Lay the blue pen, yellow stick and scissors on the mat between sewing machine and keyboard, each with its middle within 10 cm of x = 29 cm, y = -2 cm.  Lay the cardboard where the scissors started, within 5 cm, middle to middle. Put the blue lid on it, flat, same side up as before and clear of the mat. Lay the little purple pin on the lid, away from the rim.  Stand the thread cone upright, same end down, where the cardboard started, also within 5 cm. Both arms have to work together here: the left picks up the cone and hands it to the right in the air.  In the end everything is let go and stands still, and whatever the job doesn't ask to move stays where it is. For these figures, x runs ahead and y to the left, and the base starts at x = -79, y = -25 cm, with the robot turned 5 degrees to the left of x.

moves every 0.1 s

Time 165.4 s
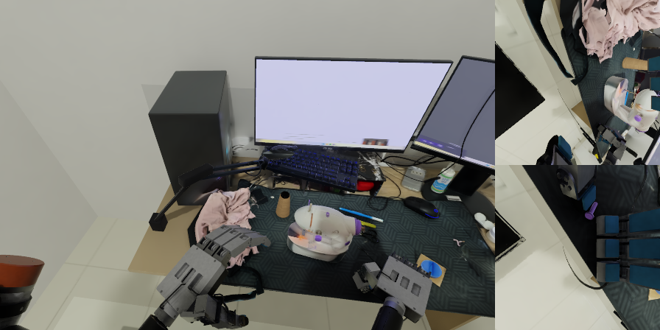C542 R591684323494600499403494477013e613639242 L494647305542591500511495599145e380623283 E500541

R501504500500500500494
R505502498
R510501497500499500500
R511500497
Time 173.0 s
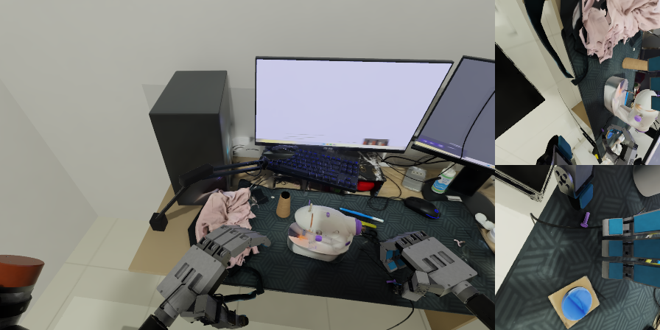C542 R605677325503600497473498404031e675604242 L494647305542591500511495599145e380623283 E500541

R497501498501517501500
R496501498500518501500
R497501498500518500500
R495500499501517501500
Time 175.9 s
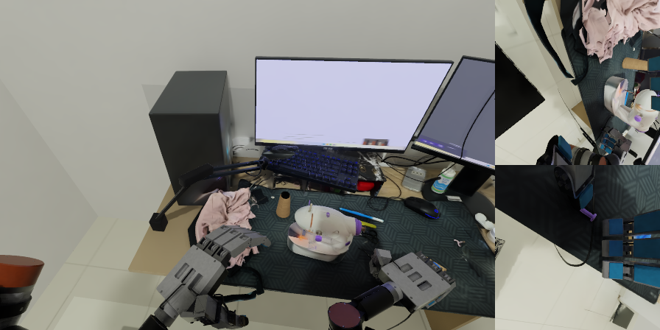C541 R607681324507600499402507518032e599636253 L494647305542591500511495599145e380623283 E500541

R500507500
R500505499500500500492
R500503499499500500492
R500503500499500500494
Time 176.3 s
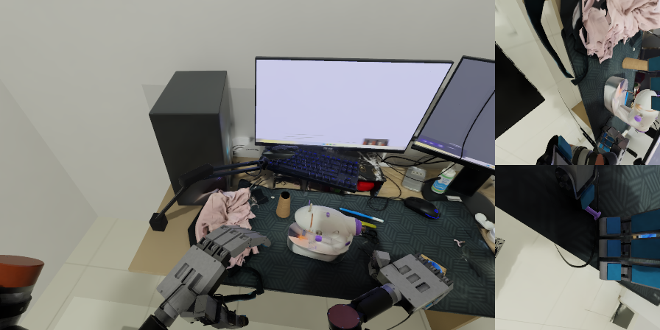C541 R607683324507600499402507518022e598636252 L494647305542591500511495599145e380623283 E500541

R500502500500500500495
R500502500500500500491
R500502500500500500494e504499504
Re505499504
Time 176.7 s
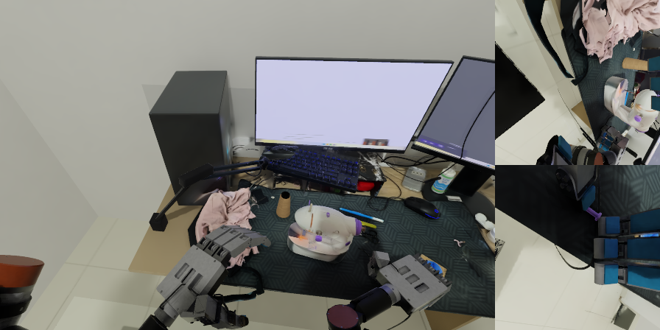C541 R607684324507600500402507519012e599636253 L494647305542591500511495599145e380623283 E500541

hold
R500495499
R501489499
R505490499
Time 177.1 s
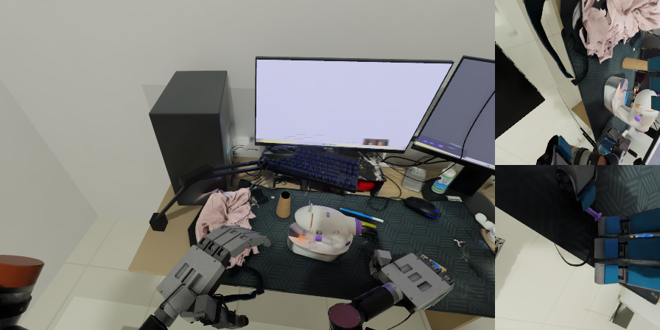C541 R608681324507600499402507518012e600636253 L494647305542591500511495599145e380623283 E500541

R509491498
R510491497
R510492497
R507495499
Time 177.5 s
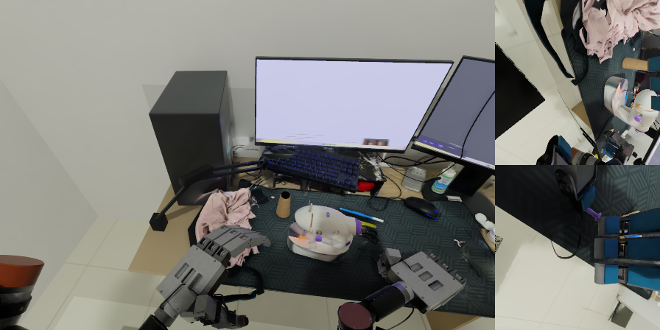C541 R612678323507600499402507518012e606637253 L494647305542591500511495599145e380623283 E500541

R502498500
hold
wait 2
R506500502500496500500
R511500504500492500500
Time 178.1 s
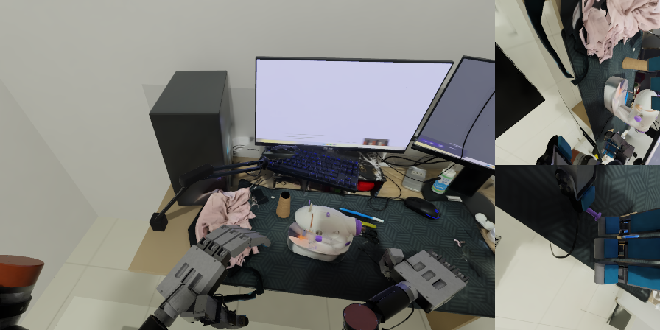C541 R613677323507600499401507514012e609637252 L494647305542591500511495599145e380623283 E500541

R513500505500492500500
R513500505500492500500
R509500503500495500500
R510500503500495500500
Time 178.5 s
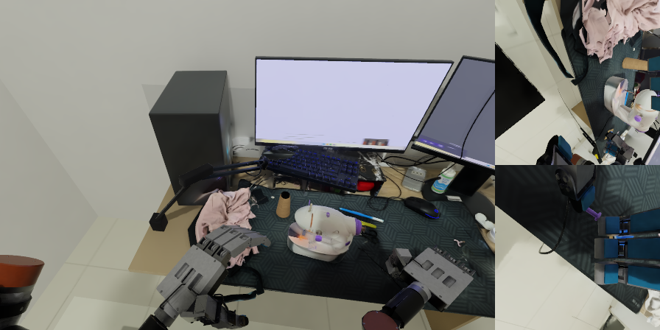C541 R618677325507600500400507503012e619638249 L494647305542591500511495599145e380623283 E500541

R512499504500492500500
R513499504500492500500
R513500505500492500500
R510500503500495500500
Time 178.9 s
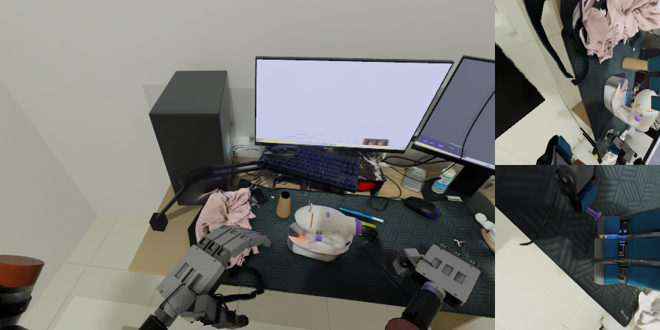C542 R623677327506600501401507491012e630637245 L494647305542591500511495599145e380623283 E500541

R510500503500495500500
R512500505500492500500
R514500504500492500500
R514499504500492500500
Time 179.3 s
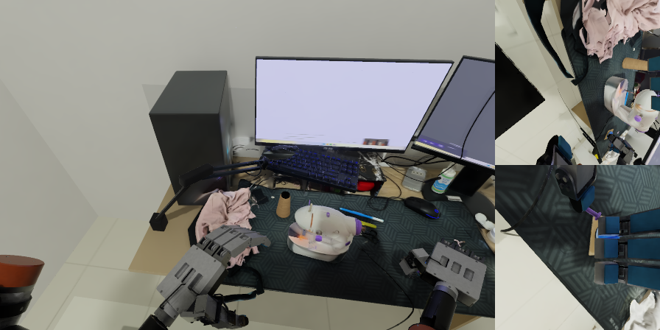C542 R628677329506600502402506480012e639634243 L494647305542591500511495599145e380623283 E500541

R510499503499494499500
R509500502500495499500
R509500503500494501500e515494491
R511500503499494500500
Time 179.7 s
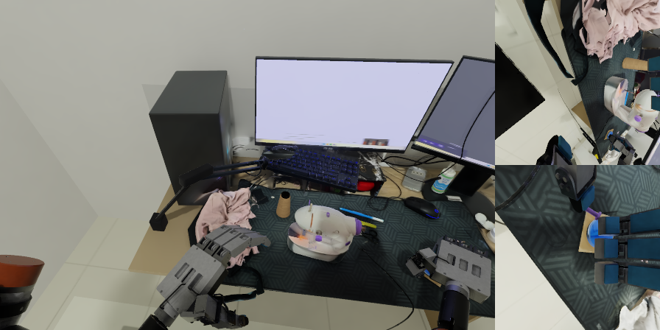C542 R632677331505600502405506471012e646631240 L494647305542591500511495599145e380623283 E500541

R510500503500495500500
R508499503500496500500
R508499502500496500500
R506500502500497500500
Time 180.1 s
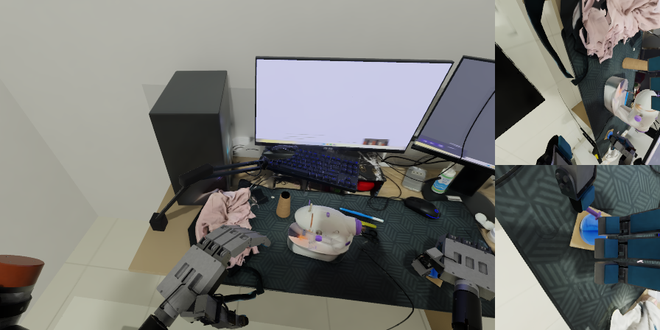C542 R634677332505600502407505465012e652628238 L494647305542591500511495599145e380623283 E500541

R505500502500497499500
R505500502500497500500
R506500501500497500500
R505500501500497500500
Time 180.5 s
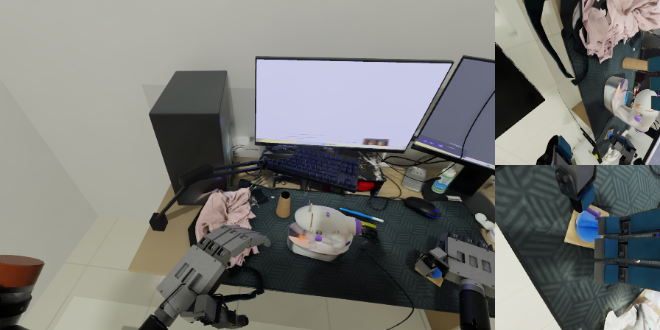C542 R637677333505600503409506460012e655626237 L494647305542591500511495599145e380623283 E500541

R504500501500498500500
R504499502500498500500
R503500501
R503500501500498500500
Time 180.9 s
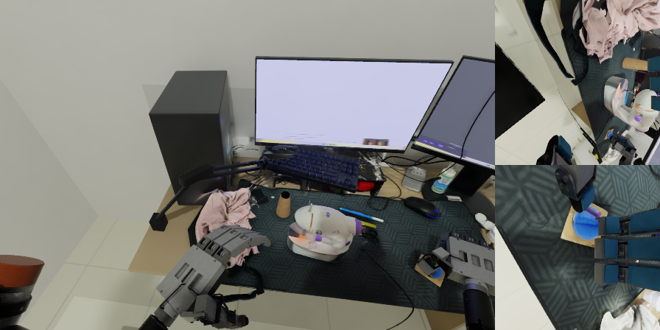C542 R638677334505600503410505457012e658624237 L494647305542591500511495599145e380623283 E500541

R503500501
R503500501500499500500
R502500501500498500500
R502499501
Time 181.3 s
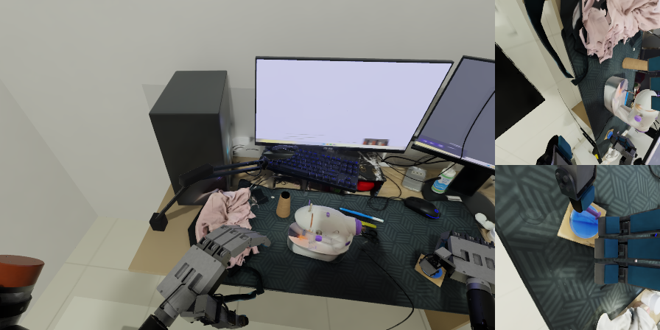C542 R639677334504600503411505455012e660622236 L494647305542591500511495599145e380623283 E500541

R502500500500499500500
R502500500
R503500501500498500500
R503500501
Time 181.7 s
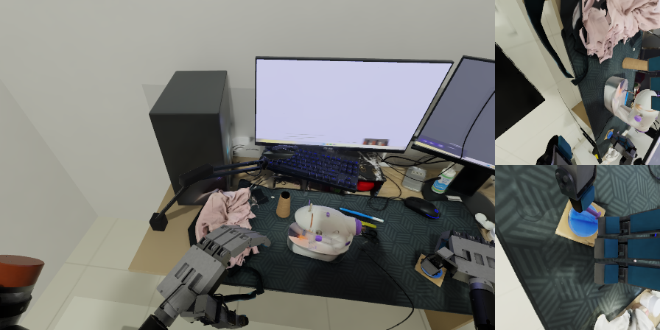C542 R640677334504600503412505453012e661621236 L494647305542591500511495599145e380623283 E500541

R503500501500499499500
R502500501
R502499501500498500500
hold
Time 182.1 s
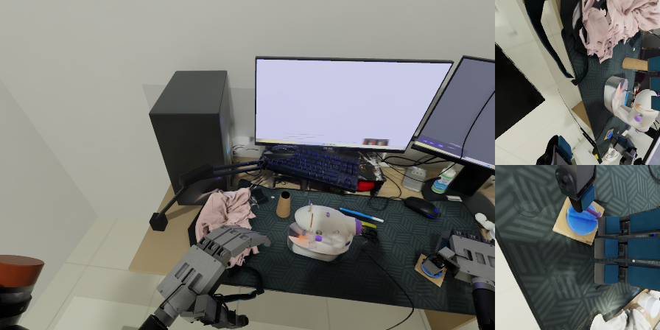C542 R641677335504600503413505451012e662620236 L494647305542591500511495599145e380623283 E500541

hold
hold
hold
R500504499 L500500500500500500483
R501508498 L500500500500500500483
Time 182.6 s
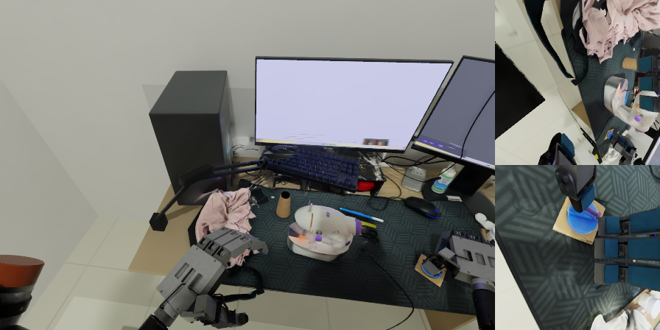C542 R641678335504600503413506451012e662620236 L494647305542591500511495599125e380623283 E500541

R501509498499501500500 L500499500500500500488
R500508498 L500499500500500500487
R500504499 L500500500e504495507
R500500500500500500520 L500500500500500500488e505494508
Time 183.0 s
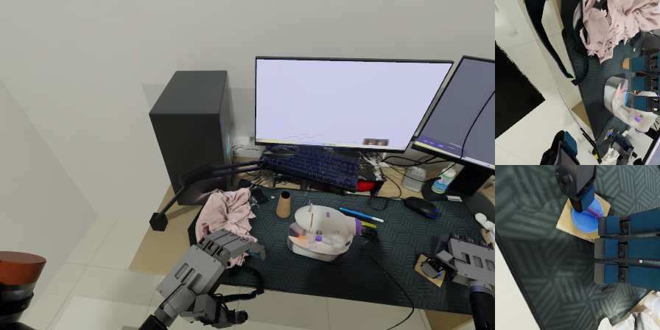C542 R641681334504600503413505452016e661621236 L494647305542591500511495599106e380622284 E500541

R500498500500500500520 L500499500500500500487
R500499500500500500509 L499500500500500500484
L500500500500500500487
hold
